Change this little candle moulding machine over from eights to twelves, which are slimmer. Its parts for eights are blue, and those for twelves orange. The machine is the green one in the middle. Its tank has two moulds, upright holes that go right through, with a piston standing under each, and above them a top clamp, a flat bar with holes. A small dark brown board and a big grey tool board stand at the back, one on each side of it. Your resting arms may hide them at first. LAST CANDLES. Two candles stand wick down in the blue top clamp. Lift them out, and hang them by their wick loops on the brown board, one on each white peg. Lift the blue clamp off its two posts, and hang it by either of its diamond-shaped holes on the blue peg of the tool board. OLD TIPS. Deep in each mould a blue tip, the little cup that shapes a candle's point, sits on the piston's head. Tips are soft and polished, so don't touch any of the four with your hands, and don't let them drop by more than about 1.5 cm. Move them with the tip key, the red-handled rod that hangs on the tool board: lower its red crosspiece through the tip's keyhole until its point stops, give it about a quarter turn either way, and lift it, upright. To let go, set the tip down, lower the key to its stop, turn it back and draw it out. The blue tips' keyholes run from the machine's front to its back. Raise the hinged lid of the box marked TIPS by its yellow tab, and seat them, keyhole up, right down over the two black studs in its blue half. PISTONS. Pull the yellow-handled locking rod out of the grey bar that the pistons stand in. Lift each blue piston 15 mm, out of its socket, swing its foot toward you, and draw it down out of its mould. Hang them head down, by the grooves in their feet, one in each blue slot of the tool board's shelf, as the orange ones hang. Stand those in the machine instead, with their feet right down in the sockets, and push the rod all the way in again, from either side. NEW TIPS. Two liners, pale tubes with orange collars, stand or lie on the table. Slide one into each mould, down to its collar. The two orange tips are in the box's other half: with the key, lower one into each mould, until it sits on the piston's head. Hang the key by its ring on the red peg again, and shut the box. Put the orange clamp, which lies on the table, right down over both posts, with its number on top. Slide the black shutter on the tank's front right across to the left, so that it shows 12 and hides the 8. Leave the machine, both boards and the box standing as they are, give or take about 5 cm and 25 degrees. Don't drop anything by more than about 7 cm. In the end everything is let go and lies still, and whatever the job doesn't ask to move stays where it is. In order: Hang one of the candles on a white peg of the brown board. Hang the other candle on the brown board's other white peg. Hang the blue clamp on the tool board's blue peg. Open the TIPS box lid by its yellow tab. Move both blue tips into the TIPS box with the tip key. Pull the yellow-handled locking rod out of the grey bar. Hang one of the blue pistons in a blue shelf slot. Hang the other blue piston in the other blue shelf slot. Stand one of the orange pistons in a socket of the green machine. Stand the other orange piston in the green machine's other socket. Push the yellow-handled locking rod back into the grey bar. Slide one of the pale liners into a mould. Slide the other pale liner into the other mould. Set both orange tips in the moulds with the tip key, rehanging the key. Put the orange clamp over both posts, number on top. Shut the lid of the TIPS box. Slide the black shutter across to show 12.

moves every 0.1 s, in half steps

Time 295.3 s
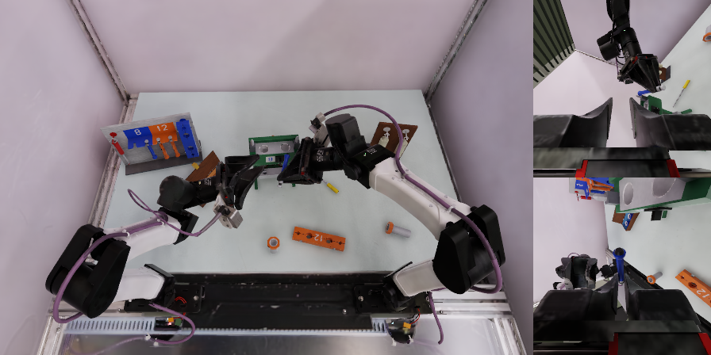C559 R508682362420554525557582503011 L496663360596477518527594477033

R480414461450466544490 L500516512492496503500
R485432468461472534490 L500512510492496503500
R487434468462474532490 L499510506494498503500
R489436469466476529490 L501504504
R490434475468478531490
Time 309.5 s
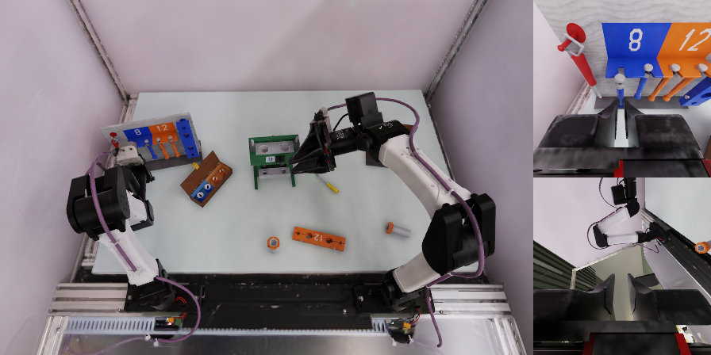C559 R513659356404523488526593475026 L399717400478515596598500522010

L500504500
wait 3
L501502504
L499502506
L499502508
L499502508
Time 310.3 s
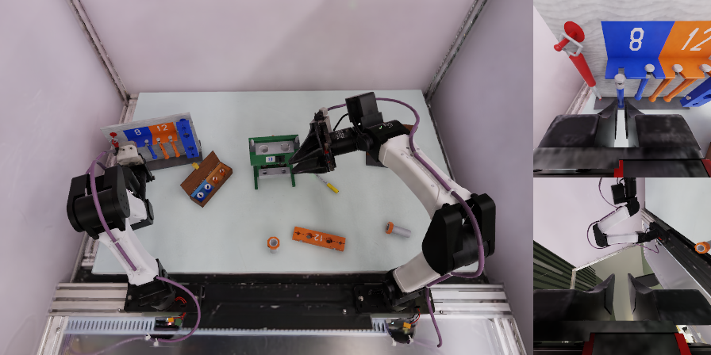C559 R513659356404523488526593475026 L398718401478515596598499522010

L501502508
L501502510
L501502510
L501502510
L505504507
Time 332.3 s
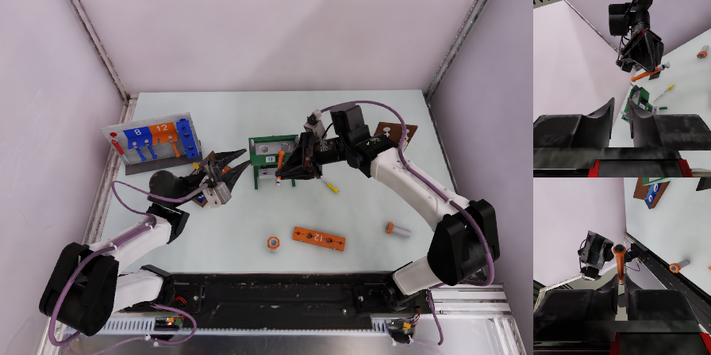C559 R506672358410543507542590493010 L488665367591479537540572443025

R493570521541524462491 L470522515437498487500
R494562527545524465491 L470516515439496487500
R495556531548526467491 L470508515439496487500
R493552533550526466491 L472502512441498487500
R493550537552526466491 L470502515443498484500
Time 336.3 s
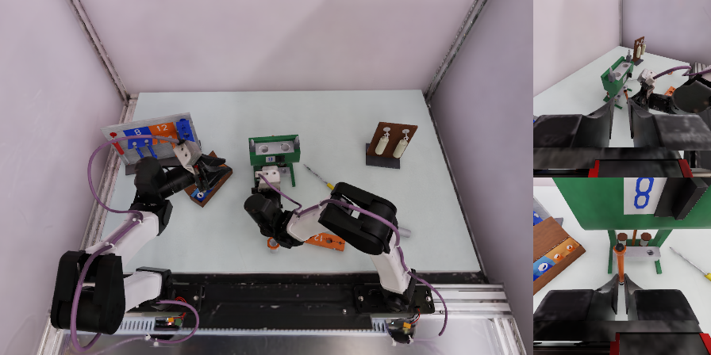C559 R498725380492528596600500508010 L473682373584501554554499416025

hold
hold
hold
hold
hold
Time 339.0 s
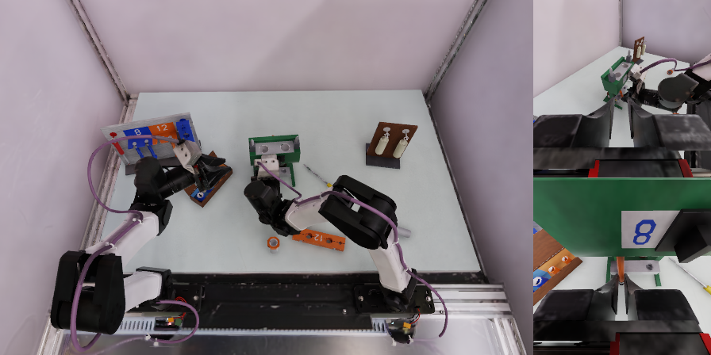C559 R498723388494529595600498507010 L473682373584501554554499416025

R499458506511500504491
R497452509511500506491
R497448509511502508491
R499444508513502508491
R500438510514502510491
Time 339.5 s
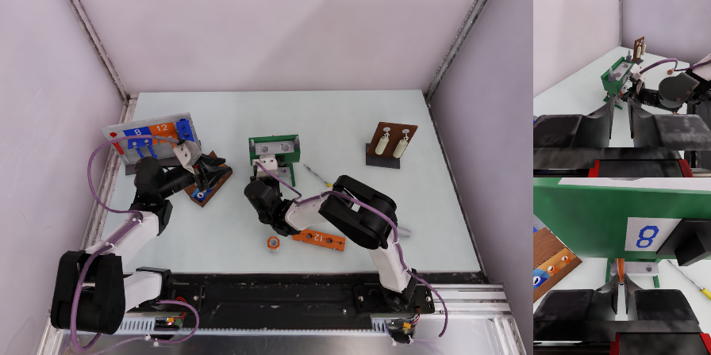C559 R498722388493528596600495509010 L473682373584501554554499416025

R500432510516502512491
R500436510514504512491
R501438508512504512491
R501444508510504513491
R501446508510504513491
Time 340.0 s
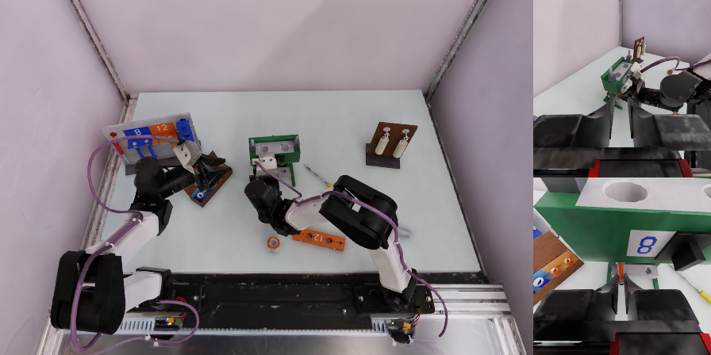C559 R497720388492526596599495509010 L473682373584501554554499416025

R503446506510504513491
R503448506510504513491
R503452506510504513491
R505468505507504509491
R507492503
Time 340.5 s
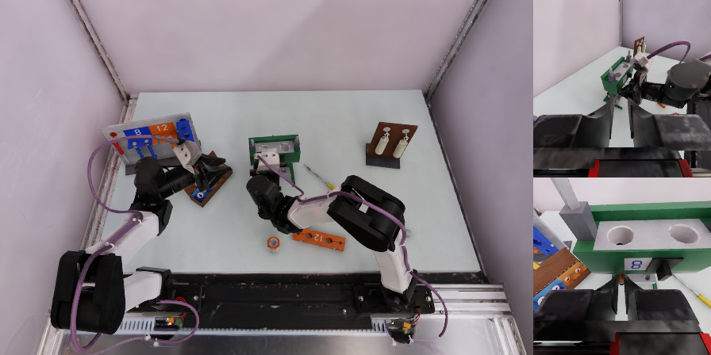C559 R496712390492520598600502508010 L473682373584501554554499416025

R506512499
R506516497
R503516495
R503516495
R503516495
R503516495
R503516495
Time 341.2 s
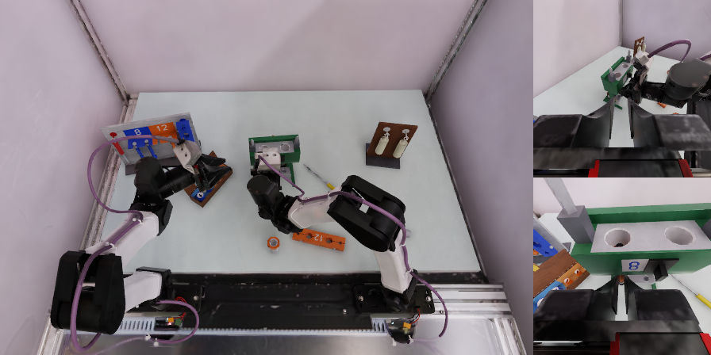C559 R497712390493520598600502507010 L473682373584501554554499416025

R502514498
R500510498
R498508498
R498508498
R498508498
R500508500
R500508500
R500506500
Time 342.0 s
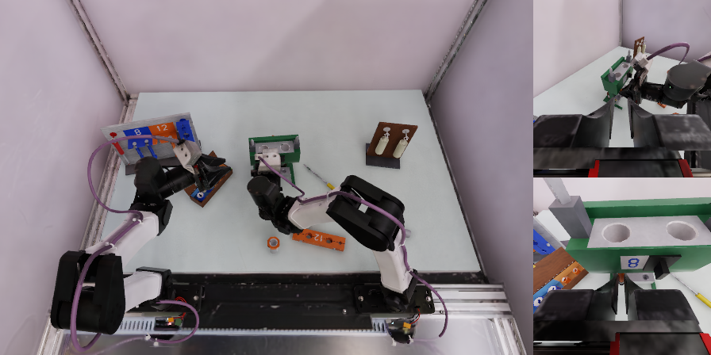C559 R497713389493521598600501507010 L473682373584501554554499416025

hold
hold
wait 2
R498500502506500499491
R499500504512500500491
R499500508516500502491
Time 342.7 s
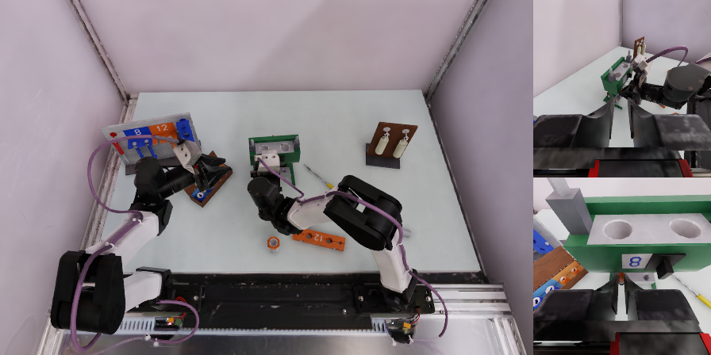C559 R497715390493519598600499508010 L473682373584501554554499416025

R503496510521502503491
R502488512523502505491
R501490510523502505491
R501488510523502505491
R500488510523500505491
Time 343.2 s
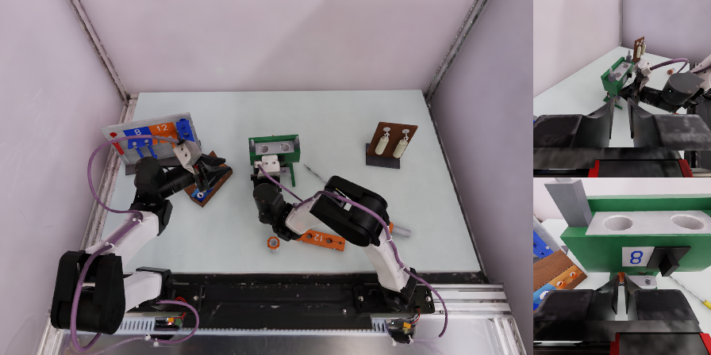C559 R497715392493508599600500507010 L473682373584501554554499416025

R501488508517500504491
R501488504512500502491
R500486500509500503491
R500486500505500503491
R500490500
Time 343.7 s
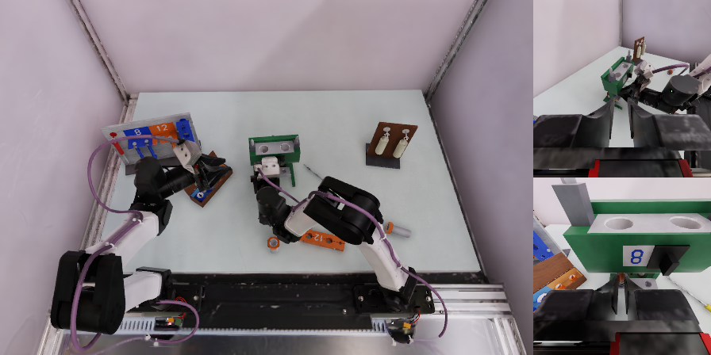C559 R497715392492502600600499508010 L473682373584501554554499416025

R502492500
R500494500
R500494500
R500494500
R500494500
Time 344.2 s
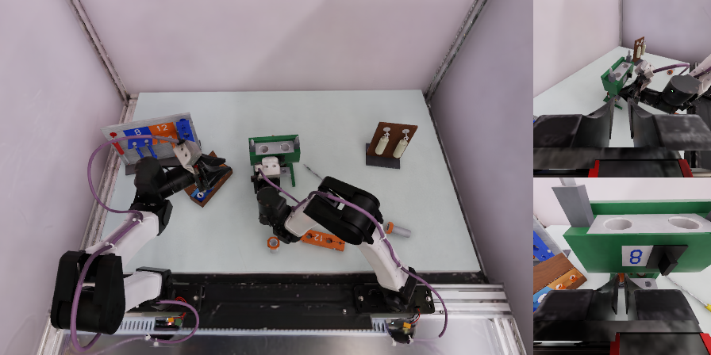C559 R497714392492502600600500508010 L473682373584501554554499416025

R500496500
R500496500
R500496500
R500496500
R500496500
R498496500
R498500500
R500506500
R500512500
R500516500
R500524500
R500532500
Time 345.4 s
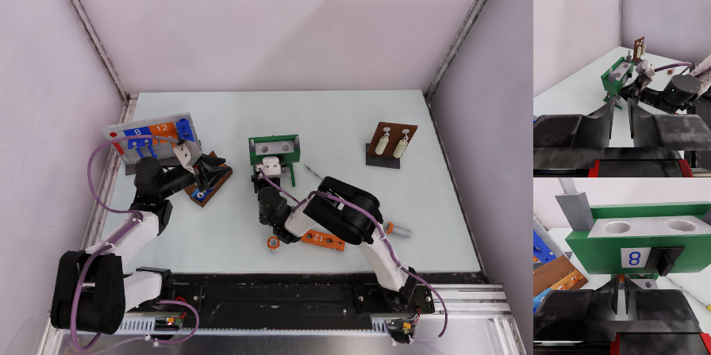C559 R497714392492500600600502508010 L473682373584501554554499416025

R500538500
R500538500
R500530500
R500528500
R498528498
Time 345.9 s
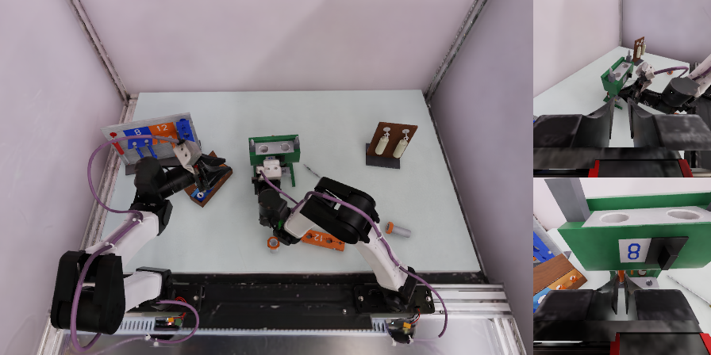C559 R497715392493500600600502507010 L473682373584501554554499416025

R498528498497498494491
R498528498497498494491
R498528500497498494491
R498526500497498494491
R498526498495498493491
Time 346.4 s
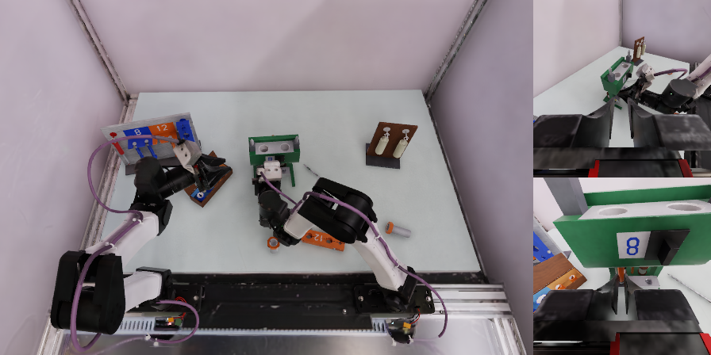C559 R497717392493499600600503507010 L473682373584501554554499416025

R498518498497498492491
hold
hold
hold
hold
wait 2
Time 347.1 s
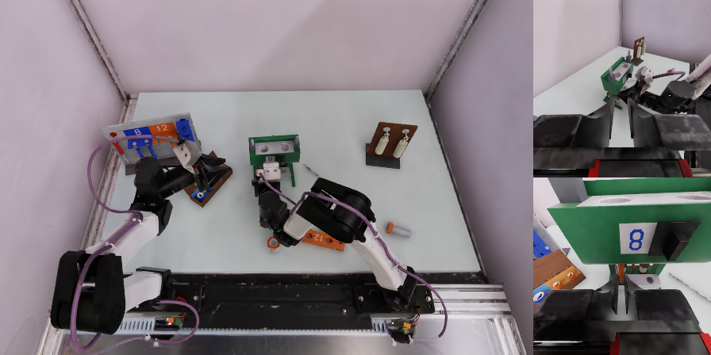C559 R497718392492500600600501508010 L473682373584501554554499416025

hold
hold
hold
hold
R500504500498502498514 L475516508500492500500
R502502500498502500514 L452534517498482502500
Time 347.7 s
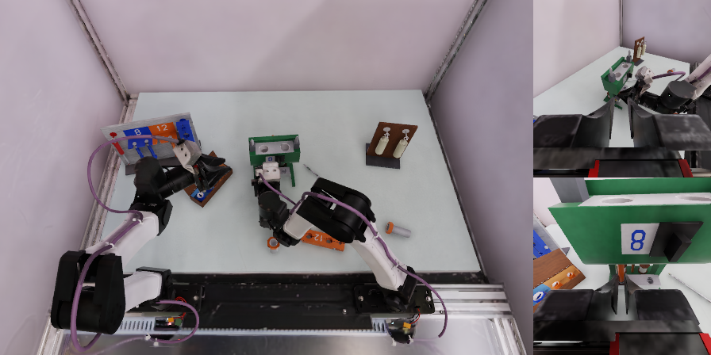C559 R497719392492501600600499508016 L472682374584500555555500416025

R502502500498502500513 L431550525497474505500
R500488502503502508500 L444552517494480503500
R498488502503500508500 L443558509495480505500
R498488502503500508500 L438558507497480505500
R498488502503500508500 L424564507497474505500
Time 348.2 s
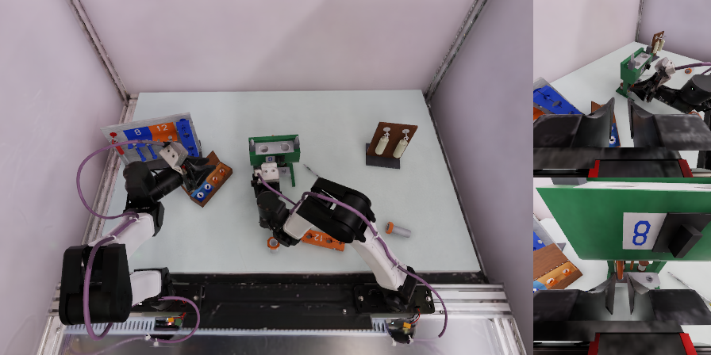C559 R497720392493503600600497508023 L459689379574503567567499426025

R498488500503500508500 L442554503497480505500
R499486492501500508500 L444552504497480505500
R500484484499500506500 L441548509499478506500
R502482475497500507500 L426558517497474505500
R505480477 L441552511497478505500
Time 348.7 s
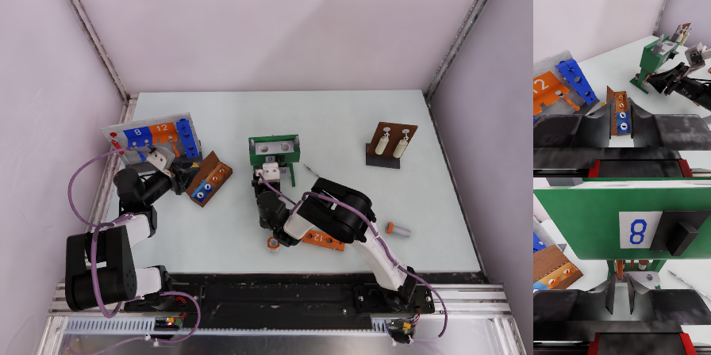C559 R497720392493503600600499507023 L448696382564506576576498436025

R503476467494500503500 L446548516497480505500
R503472463492500501500 L445542522501480506500
R504468457490500501500 L432548534499474506500
R505468465492502503500 L444538529499478504500
R508466462491502505500 L444528531503478506500
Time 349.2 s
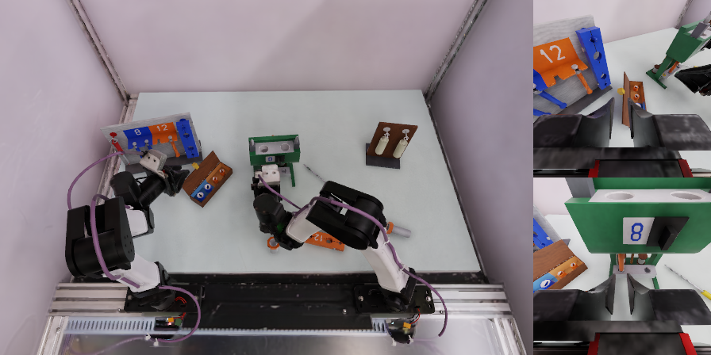C559 R497718386492509599600499508023 L437708387552513585585494448025

R512466460487500506500 L439520536507478509500
R515464451484500504500 L426530544507476509500
R512464460489500506500 L439524536505480507500
R517454463483496511500 L443524539505480509500
R529452463476492514500 L446524543507480509500
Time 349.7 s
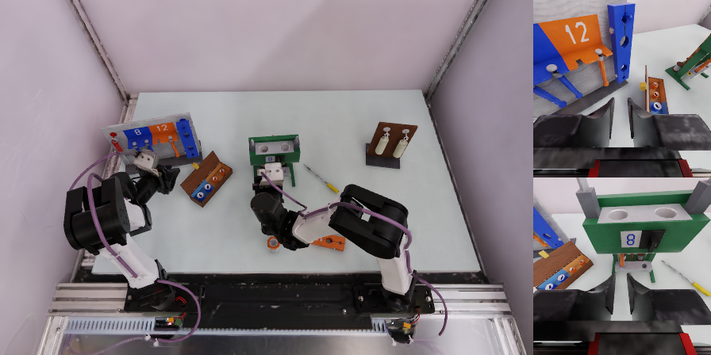C559 R499712379491517598600503509023 L427716393541515590591495459025

R531454465474490514500 L446526545507482509500
R531436465471484523500 L465524552505486507500
R531440465465480525500 L489506560507490507500
R530470471468482517500 L500488553509494507500
R531466467466480517500 L507490533507498505500
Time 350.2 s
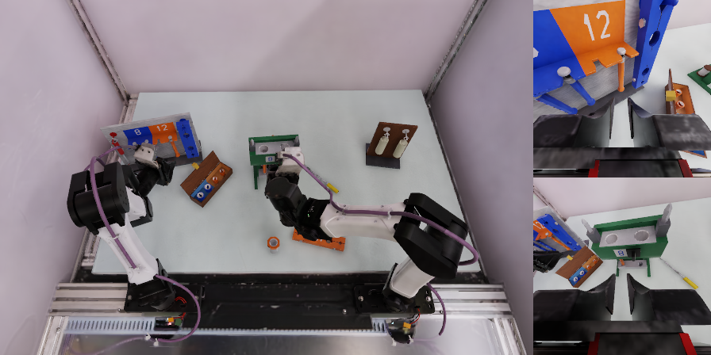C559 R504697374480529594597520515023 L422720402534515593594498466025

R529466461462476518500 L503496510
R521476466468480513500
R521450466469480521500
R515434463468478527500
R508440471473480524500
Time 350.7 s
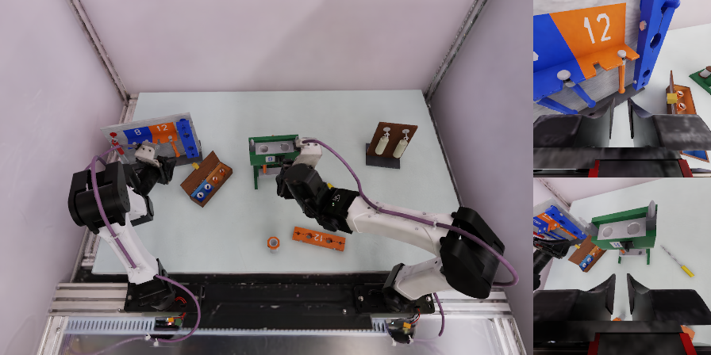C559 R510691369468545584593532518023 L422720403533515593594499467025

R514422470472480528500
R511420464468476529500
R507438467473478522500
R511430466472478527500
R508430458468474529500
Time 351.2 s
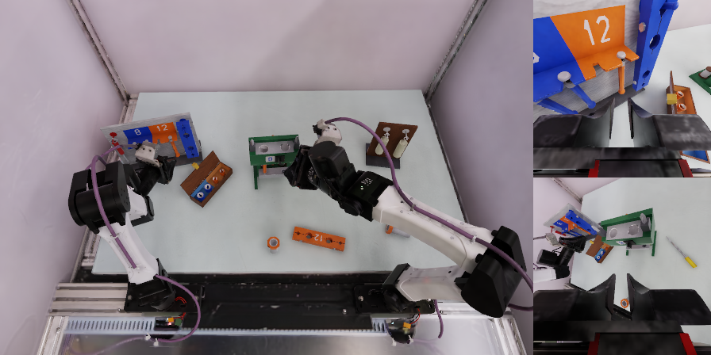C559 R515681366457552574587546518023 L422719403533514593594499467025

R508426458463470534500
R510420462461470538500
R504426459462466540500
R499434456462464540500
R495440456460464540500
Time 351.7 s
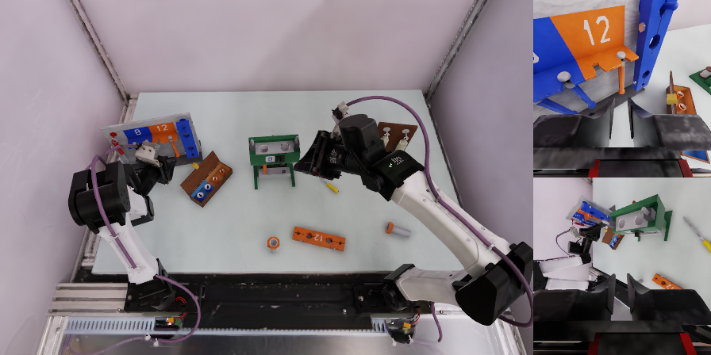C559 R520670363439558553574567512023 L422719403533514593594499467025

R492444459460464540500
R487452466460462540500
R487460468460462540500
R487460470460462540500
R488456472462464542500
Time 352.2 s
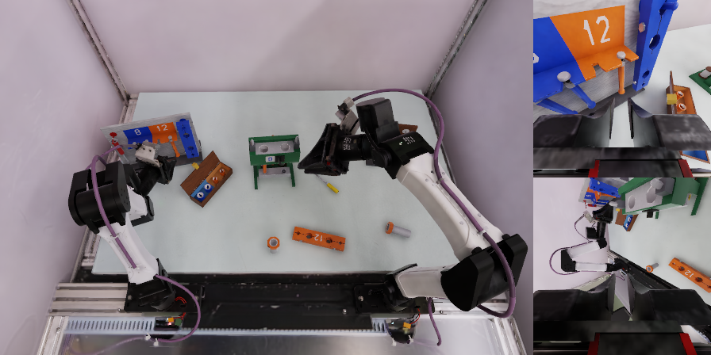C559 R521666360422555528558582500023 L422719403533514593594499467025

R488452473462464544500
R490450473462466544500
R494450475462466544500
R496450476462468546500
R498448476462468546500
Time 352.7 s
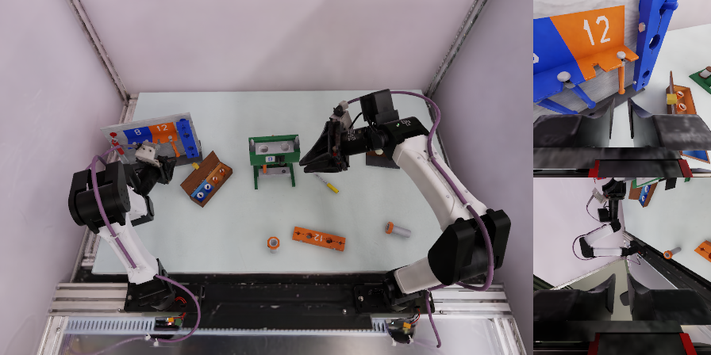C559 R521663359410542505541590484023 L422719403533514593594499467025

R501448478462468546500
R501452480475474538500
R501456482488480530500
R501462482499486522500
R500466486505490518500
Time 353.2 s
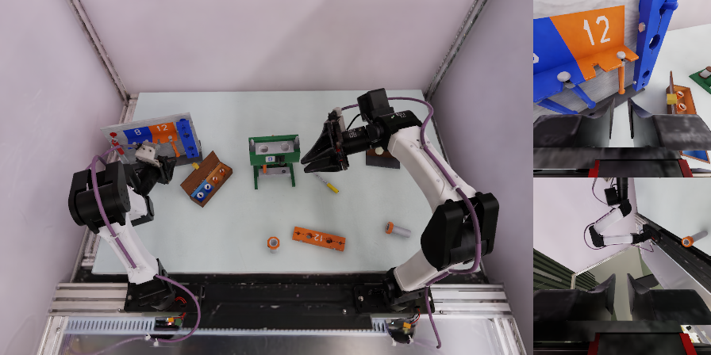C559 R521661357405530491532591472023 L422719403533514593594499467025

R501470492506492515500
R501472492506492513500
R501474494506494513500
R501480496505494509500
R502490498501498506500
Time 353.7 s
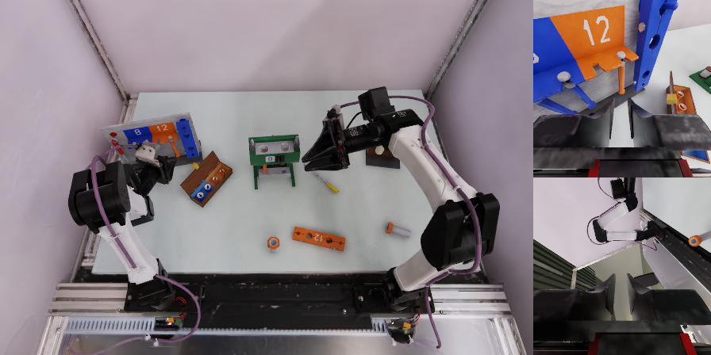C559 R521657356404525489527593475023 L422719403533514593594499467025

R500496500
hold
hold
R500504502
R500504502
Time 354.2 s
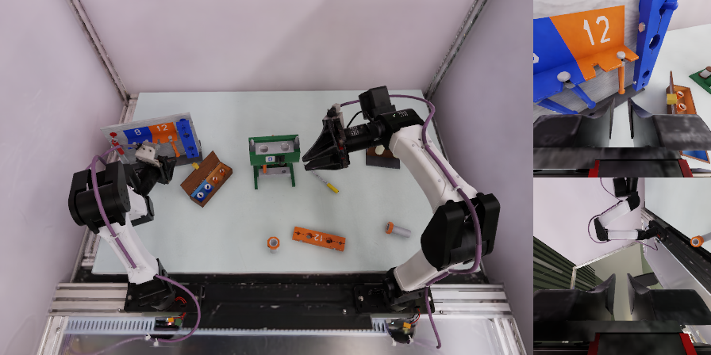C559 R521656356404524488526594476023 L422719403533514593594499467025

R500504502
R500504500
R500504500
R500506500
R500506500
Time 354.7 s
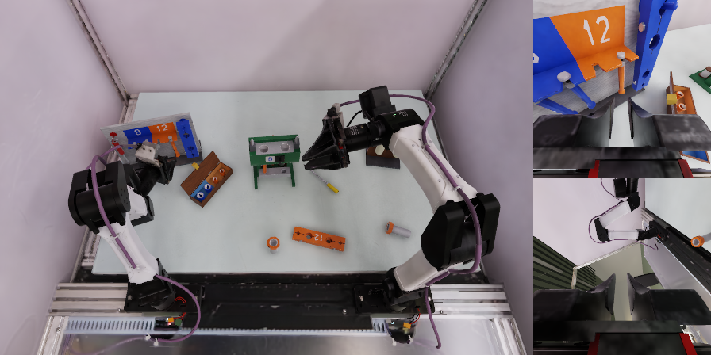C559 R521656357403523489526593475023 L422719403533514593594499467025

R500506498
R500506498 L506502513
R500506498 L511504523
L509504523
L504500528
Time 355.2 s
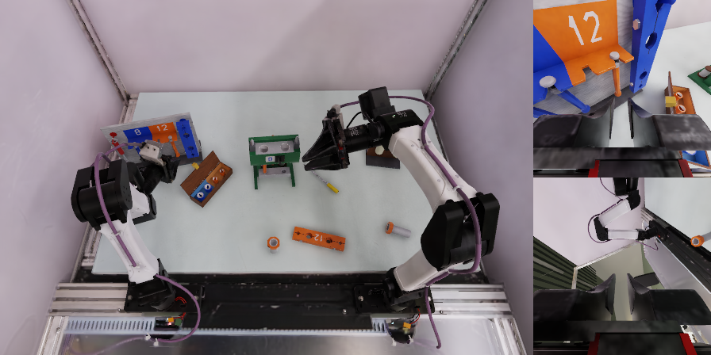C559 R521657357403524488526593474023 L424721405535515592594499465025

L498496527
L498496529
L497496523
L497498521
L495498521
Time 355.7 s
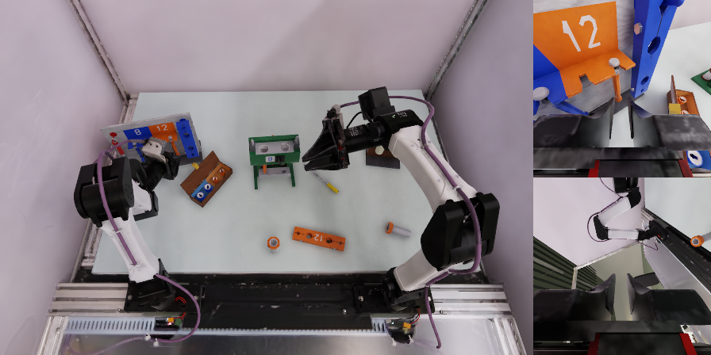C559 R521657357403524488526593474023 L425721408535515593594500465025

L498498525
L500498524
L496498517
L494498511
L493498509
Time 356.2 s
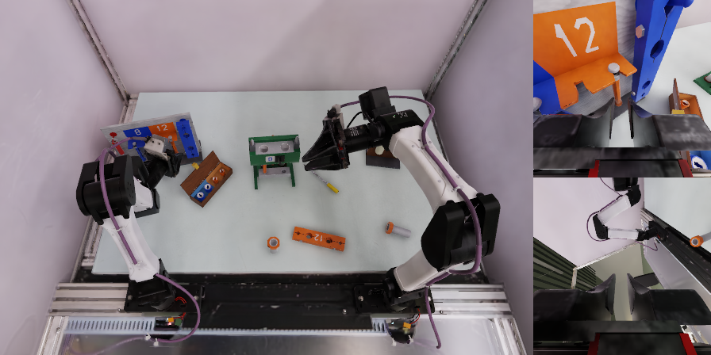C559 R521657356404524489526593475023 L426721410535515593594501465025

L493496507
L493496509
L493496507
L497496505
hold
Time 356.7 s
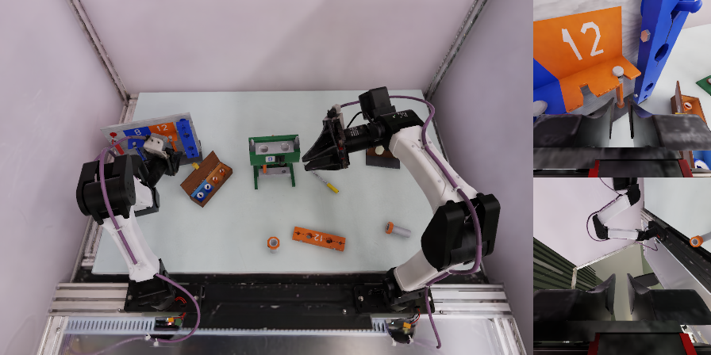C559 R521657356404524489526593475023 L425721411533515593594501466025

hold
hold
hold
L500500500502500500476
L500498500502500500476
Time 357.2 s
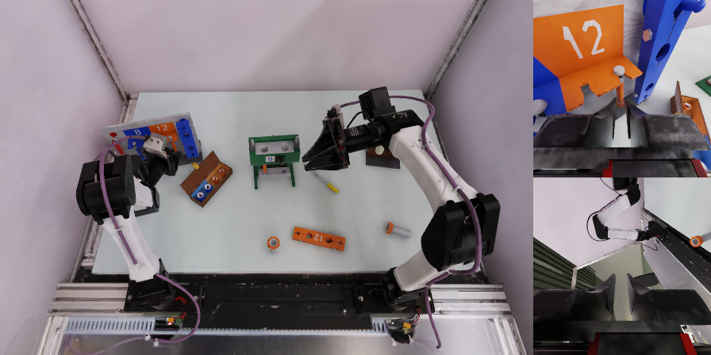C559 R521657356404524489526593475023 L425721411533515593594499467013

L500500500502500500485
L500498500502500502492
L500498500502500502492
L500498500502500502492
hold
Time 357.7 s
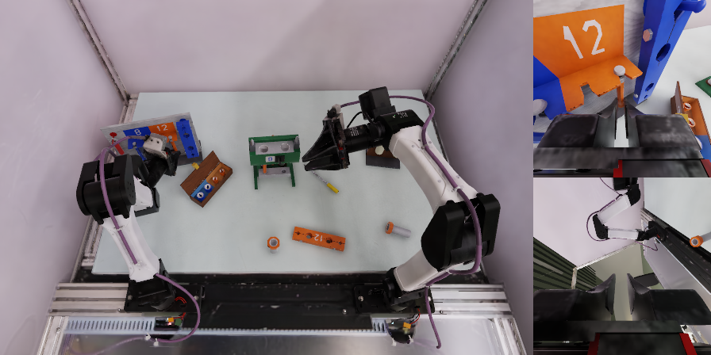C559 R521657356404524489526593475023 L425721411533515593594499467010

hold
L501498494
L502496488
L505498479
L508500471
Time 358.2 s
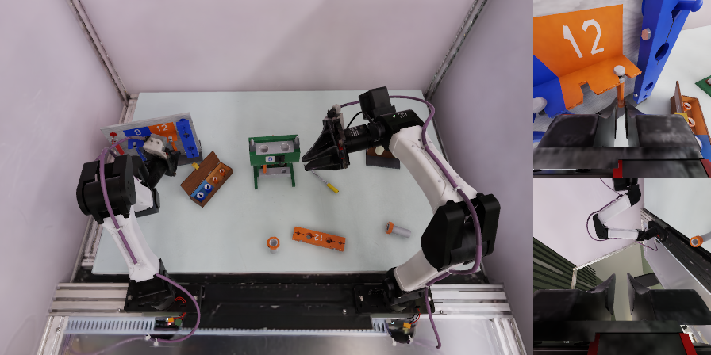C559 R521657356404524489526593475023 L425721411533514593594500467010

L507498467
L508498462
L504494459
L501490455
L497482464
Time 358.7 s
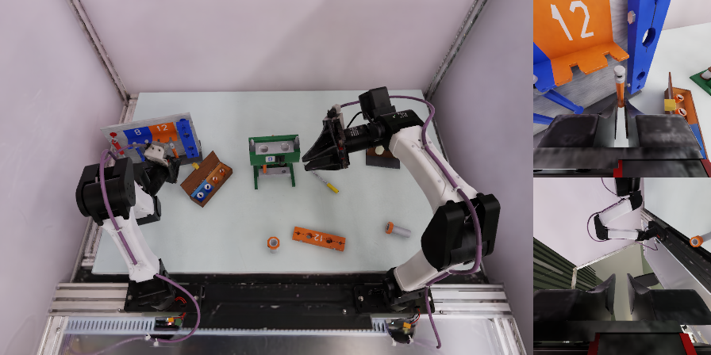C559 R521657356404524489526593475023 L427722405533515593594499467010

L496472470
L494474473
L494480471
L496484470
L498484470
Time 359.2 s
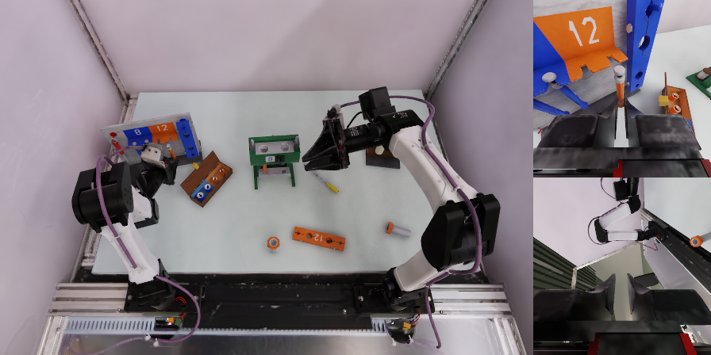C559 R521657356404524489526593475023 L425719402532514594595500468010

L498484472
L501488478
L501490482
L504494485
L504494485
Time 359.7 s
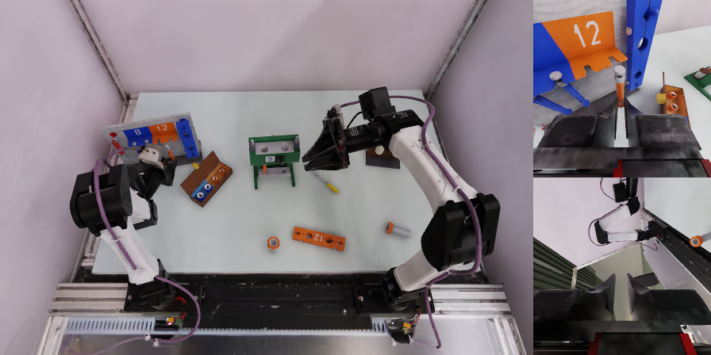C559 R521657356404524489526593475023 L425718401532514594595499468010

L502494486
L502492486
L502492488
L501496492
L501502496
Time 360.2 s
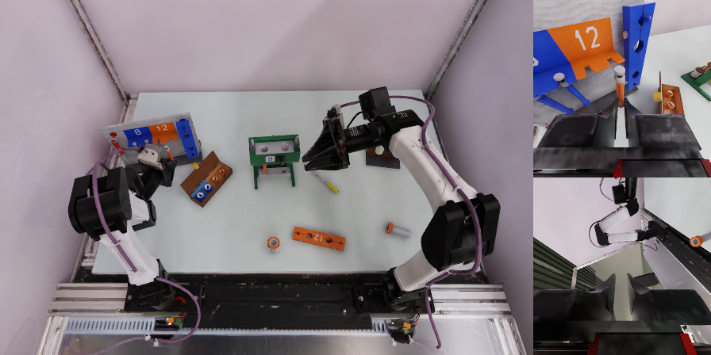C559 R521657356404524489526593475023 L425717399533513593594500466010

L502506498
L500504500
hold
hold
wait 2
R477504497502500500509 L498478498
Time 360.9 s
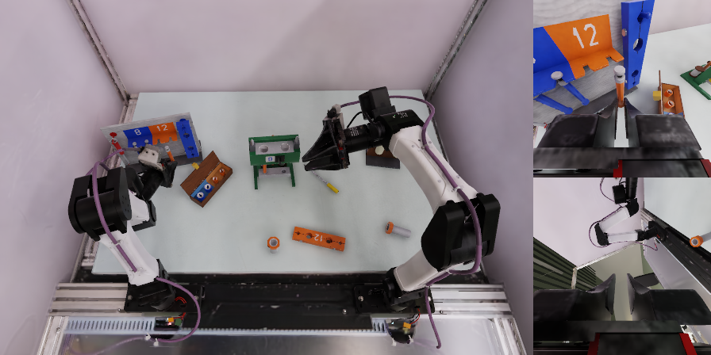C559 R521657357404524489526593475024 L425717399534514593594500466010

R453510495502500500509 L497456494
R457510494502500500507 L516432487509504505492
R467500499 L534418481518510509492
R487490510508502501500 L534450483513510508492
R495492509506504501500 L553474476513516508492
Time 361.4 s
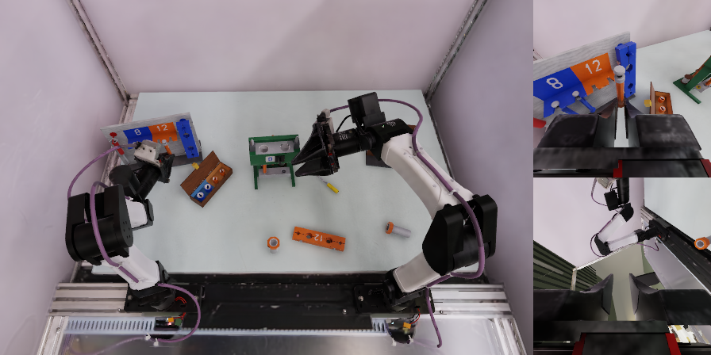C559 R515659355404524487527593474032 L427704397534507594593506465010

R497494507506502499500 L569480475518520511492
R499494506 L571476475520520513492
R501496504 L575450477533522517492
R500494502 L574432479541520520492
R500494500 L566438480539518518492
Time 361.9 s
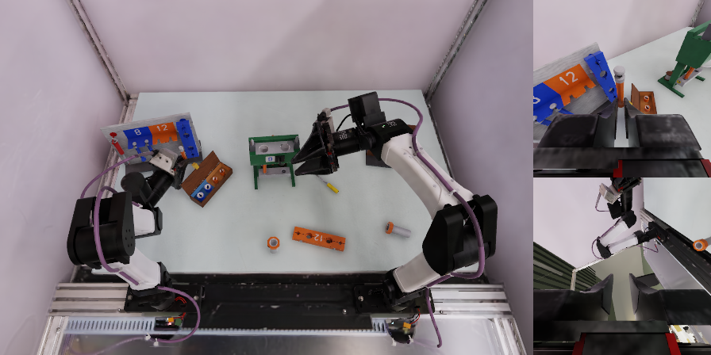C559 R515659356404525488527593474032 L439703392545503589588515455010

R500494500 L569438477541518518492
R500492500 L567438478541518518492
R500492500 L562444479537516517492
R500494500 L563438476539516516492
L565436476541514516492
